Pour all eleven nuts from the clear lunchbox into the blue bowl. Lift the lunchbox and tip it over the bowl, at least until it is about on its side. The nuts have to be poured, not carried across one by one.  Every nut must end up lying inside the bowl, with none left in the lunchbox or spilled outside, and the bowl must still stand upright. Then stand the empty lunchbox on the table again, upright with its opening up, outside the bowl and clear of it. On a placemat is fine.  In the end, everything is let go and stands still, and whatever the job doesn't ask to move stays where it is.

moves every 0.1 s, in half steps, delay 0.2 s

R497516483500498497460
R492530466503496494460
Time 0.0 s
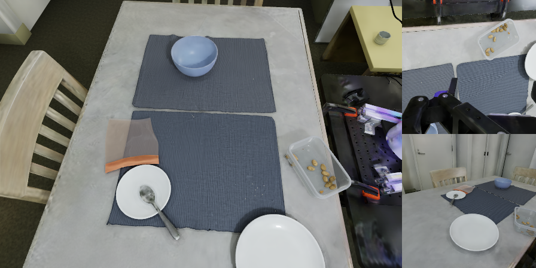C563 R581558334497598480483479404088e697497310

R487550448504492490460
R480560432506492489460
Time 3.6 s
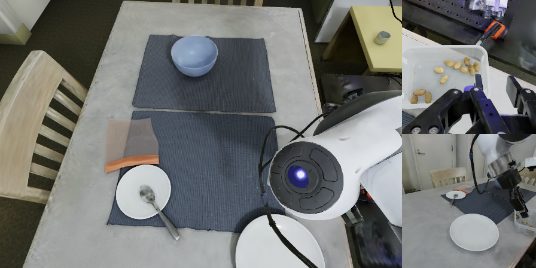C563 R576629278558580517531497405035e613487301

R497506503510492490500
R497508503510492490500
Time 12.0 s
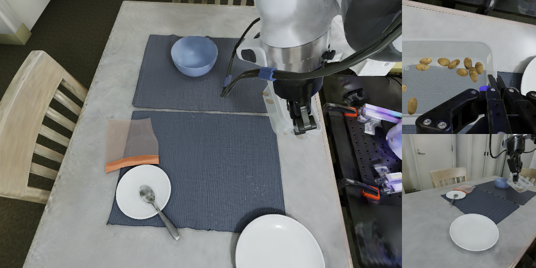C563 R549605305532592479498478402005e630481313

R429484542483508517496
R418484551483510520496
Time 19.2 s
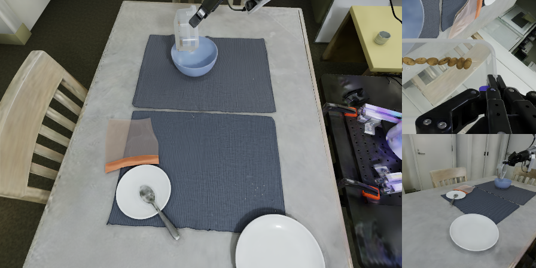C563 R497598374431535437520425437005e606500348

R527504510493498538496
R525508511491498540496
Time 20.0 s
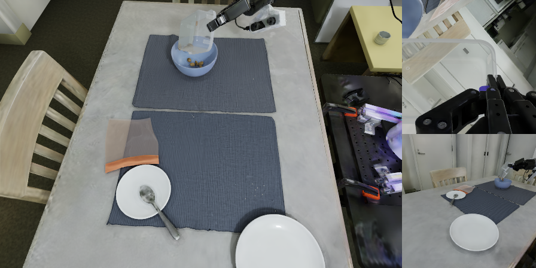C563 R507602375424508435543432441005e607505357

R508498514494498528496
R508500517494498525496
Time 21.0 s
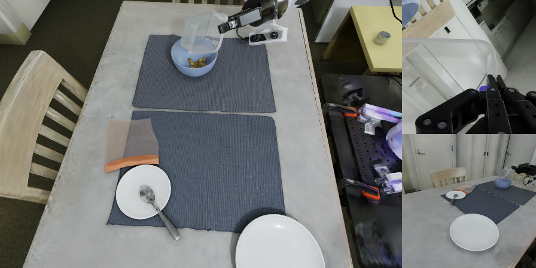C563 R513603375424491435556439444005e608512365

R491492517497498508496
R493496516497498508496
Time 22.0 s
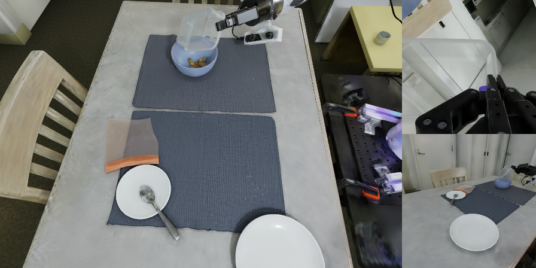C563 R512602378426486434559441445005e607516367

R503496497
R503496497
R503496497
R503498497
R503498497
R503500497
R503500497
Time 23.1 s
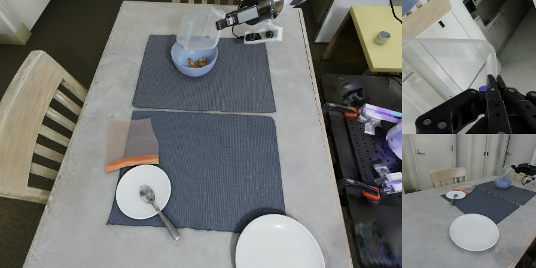C563 R512601377426486434560441445005e607515367

hold
hold
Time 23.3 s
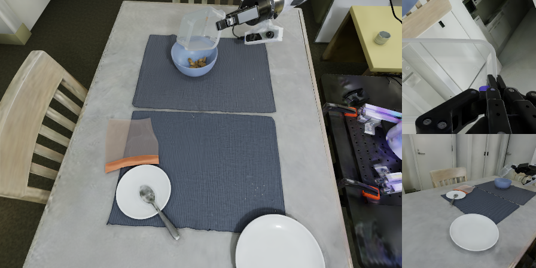C563 R512601377426486434559441445005e607515367

hold
R496490499504500490496
R493478496506500483496
R489458480509500466496
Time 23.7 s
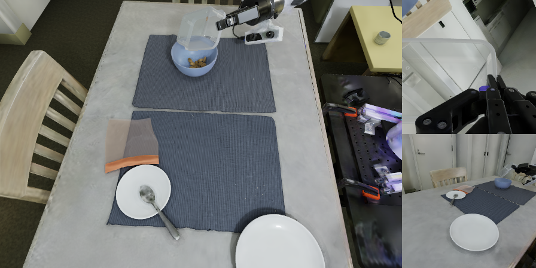C563 R512601377426487434559441445005e607515367

R487442465511498455496
R492438441514496446496
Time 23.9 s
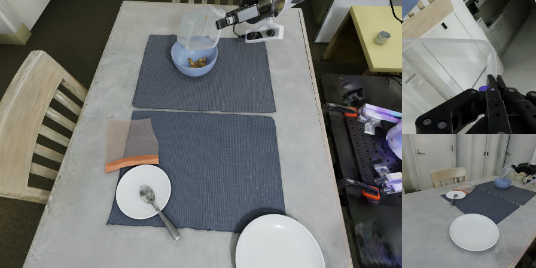C563 R511600378425490435557440444005e608513365

R500438424516494442496
R510450408517496441496
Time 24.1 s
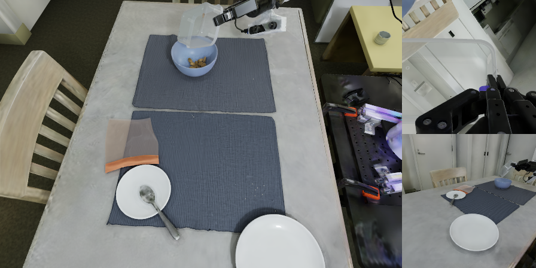C563 R510597376424499435550436442005e609507360

R516464400516496442496
R520480424511498458496
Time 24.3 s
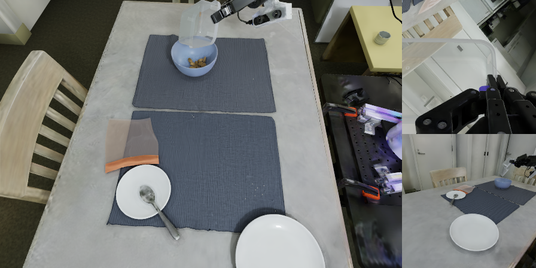C563 R508592371426512434542432440005e612499352

R520490424510498459496
R522500422510500456496
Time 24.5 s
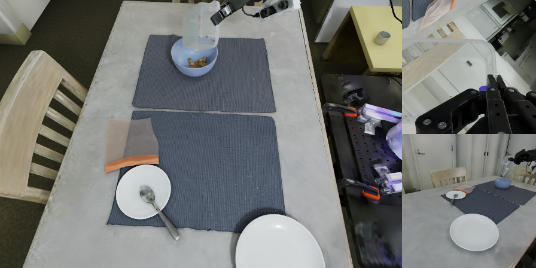C563 R508588362430527434532429437005e616491342

R517504435510500462496
R514502424511498460496
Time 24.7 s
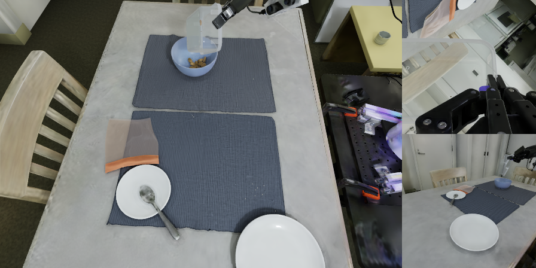C563 R509588359432532434527428436005e619488338

R513500417511498458496
R512502427510498462496
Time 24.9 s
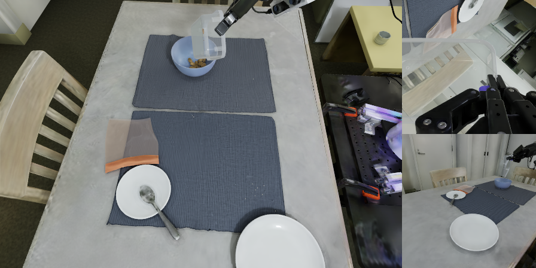C563 R511588352436542435519427434005e622486332

R512500421511498460496
R513500417513498459496
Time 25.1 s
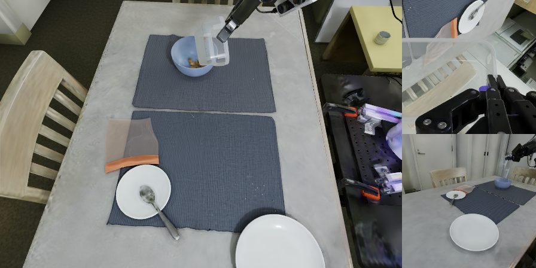C563 R512588346441549436512427433005e624484328

R513502431511498463496
R510504425513500462496
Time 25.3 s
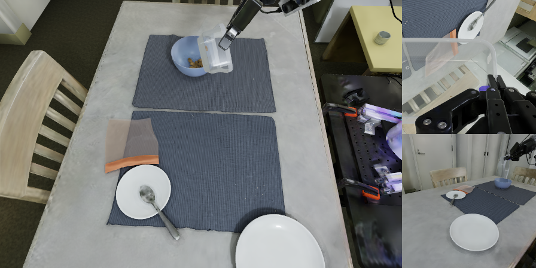C563 R512588342445554437507428431005e626483325

R512508421514500458496
R509510435511500463496
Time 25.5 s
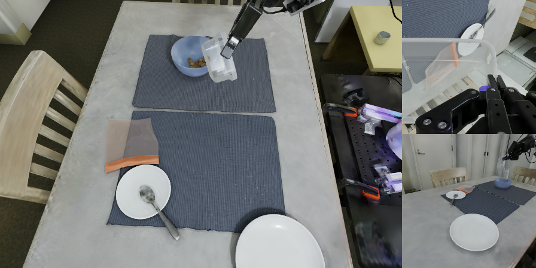C563 R513588334452562438500429429005e629482322

R507514431513500459496
R507520428513500456496
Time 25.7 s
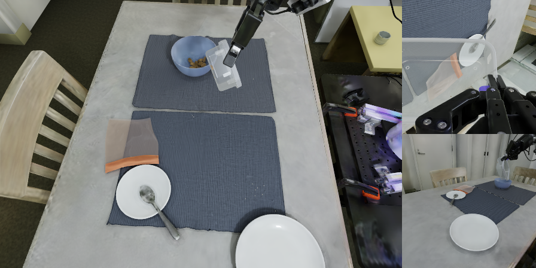C563 R515589328459568440493432427005e630481319

R503518446513500465496
R499524442513500462496
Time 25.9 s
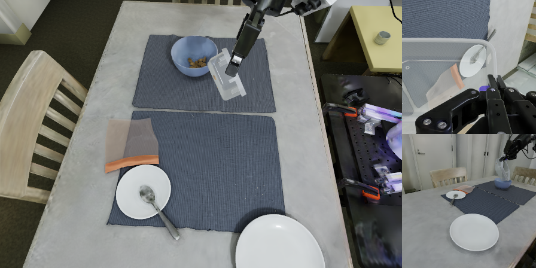C563 R516590323467574441487434426005e631481318

R497528438514500458496
R495538435516500451496
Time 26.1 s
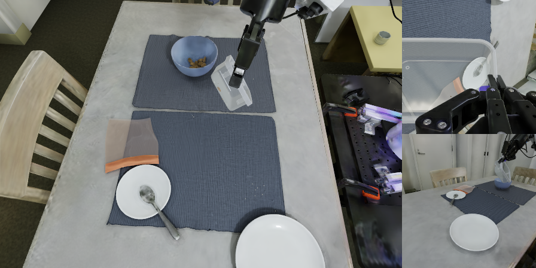C563 R518592318474578443482438424005e631481317

R489548429517498446496
R485560433514498443496
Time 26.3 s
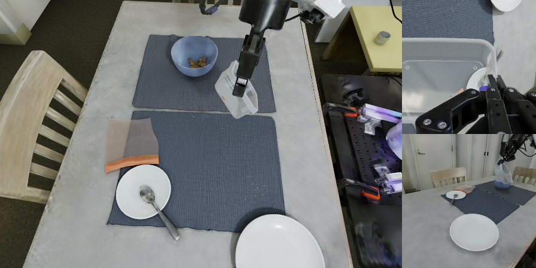C563 R520594314483583447475444421005e630481316

R485568439513498442496
R482576450512498441496
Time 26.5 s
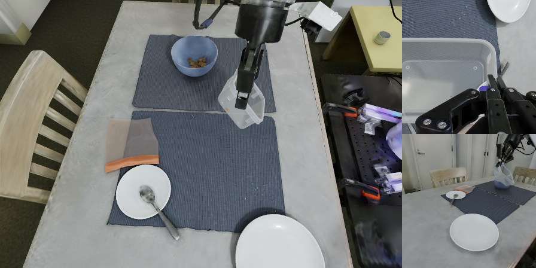C563 R520597309491586450470449419005e628482316

R480582457512498441496
R479590465513498439496
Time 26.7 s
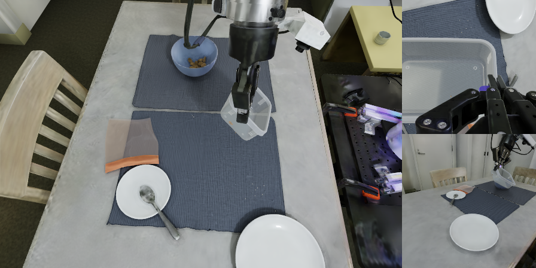C563 R522601304503588453464457417005e622483317

R479594470513498439496
R477600477514498441496
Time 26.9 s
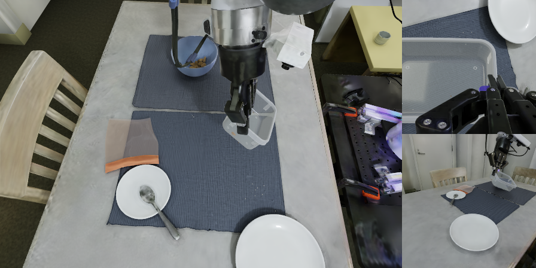C563 R522606301515589456459465416005e615486318

R477606483514498441496
R475580491511500455496
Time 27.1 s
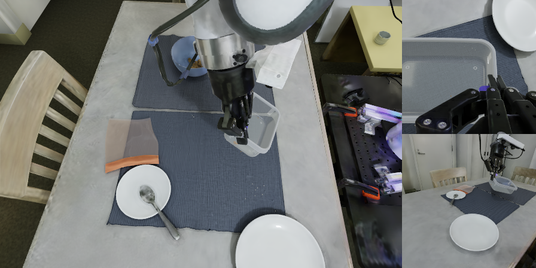C563 R523613298528587459455474414005e606490319

R476584496511500458496
R479582501511498458496
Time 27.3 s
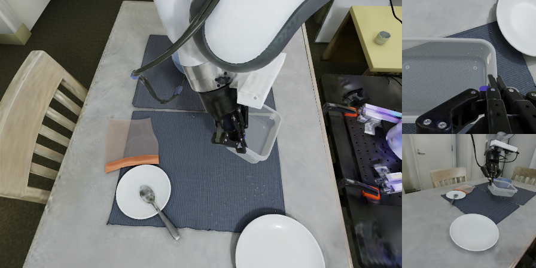C563 R523619297539584462453482414005e598496320

R483572503513498462496
R480572503510498470496
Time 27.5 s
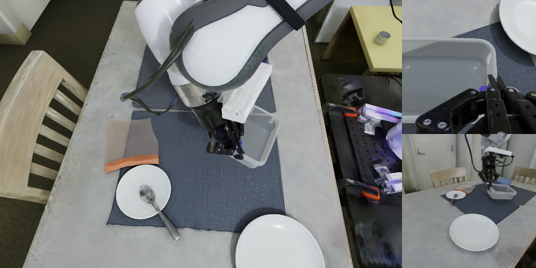C563 R523626296548580463451490413005e589503321

R480568503507498482496
R483560506507498487496
